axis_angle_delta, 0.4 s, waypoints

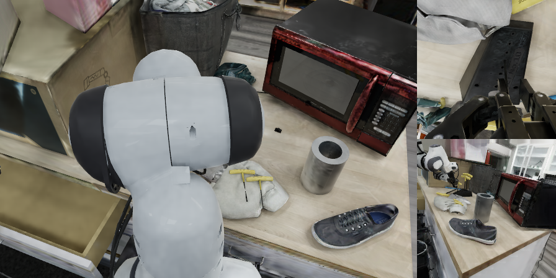R 492 234 93, 54 25 -81, -43 90 -1, 22. Camera -151 -93 854, 62 22 -76, 33 -94 -1

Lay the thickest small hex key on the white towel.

position: 2.7 1.2 -3.7; rotation: 0.81 -0.59 0.03 0.4; gripper: 2.2
